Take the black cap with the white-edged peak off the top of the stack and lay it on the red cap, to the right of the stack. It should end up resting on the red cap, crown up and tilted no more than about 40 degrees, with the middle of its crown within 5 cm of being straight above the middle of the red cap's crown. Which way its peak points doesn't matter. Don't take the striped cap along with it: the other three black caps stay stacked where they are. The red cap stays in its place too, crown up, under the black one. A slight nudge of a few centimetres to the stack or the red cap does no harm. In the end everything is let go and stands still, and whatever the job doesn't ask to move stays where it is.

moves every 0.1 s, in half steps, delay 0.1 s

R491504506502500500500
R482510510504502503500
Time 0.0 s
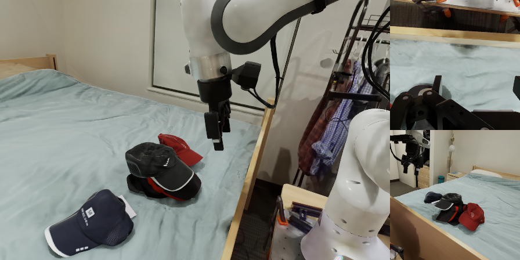C525 R522566378529596501471510405088e612464342

R458522526509502504500
R435534540517504508500
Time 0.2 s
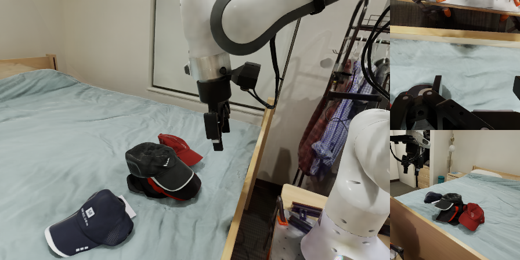C525 R521567379528596501471510405088e610463342

R404548558525506509500
R381558571529508510500
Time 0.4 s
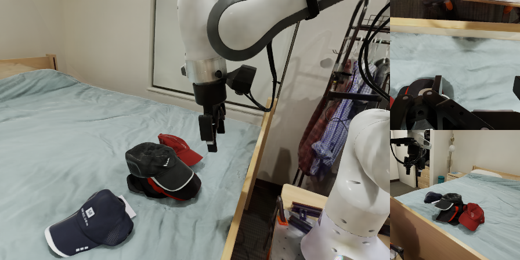C525 R516570382525597506469514406088e607463344

R365564580531508510500
R356570587531510510500
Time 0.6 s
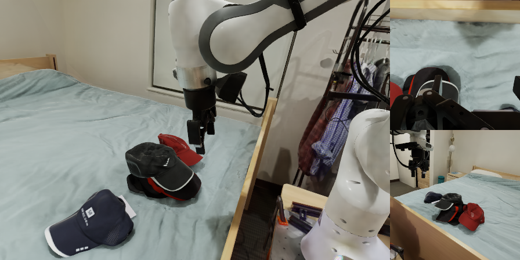C525 R508575387521597513468520408088e599462346

R356570585531510510500
R359568581528510512500
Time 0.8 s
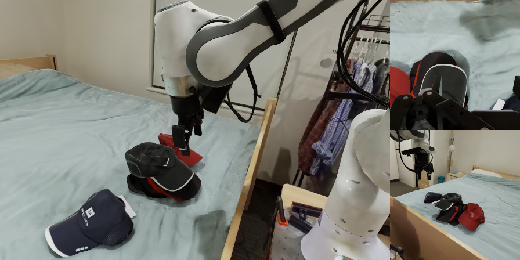C525 R499580393519596521465526410088e590463350

R375558570524508511500
R391548561520508510500
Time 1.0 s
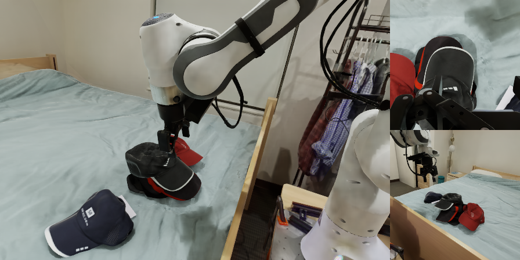C525 R490585398517595527463531413088e581464354

R417532548517506508500
R435520538513506507500
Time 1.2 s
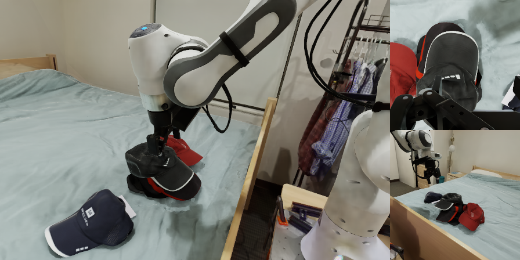C525 R484588401516594531461534415088e575466357

R454508525507504504500
R468500516505502503500
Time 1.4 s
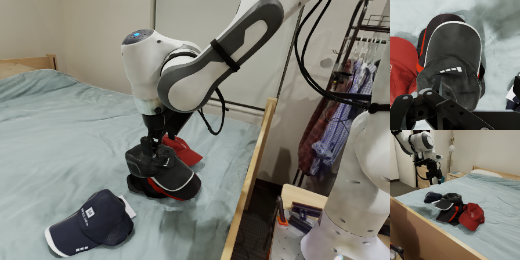C525 R481590403516593532460536416088e572467359

R477494512
R484494509
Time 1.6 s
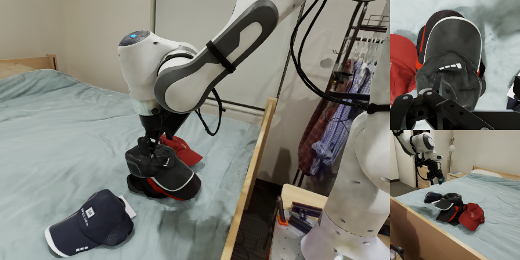C525 R480590403515593532460536416088e571467359

R488494510
R488494508
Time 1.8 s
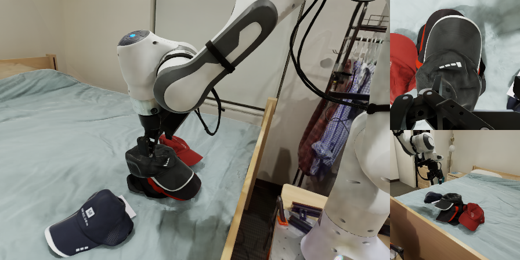C525 R480590404515593533460536416088e571467359

R490496508
R494498507
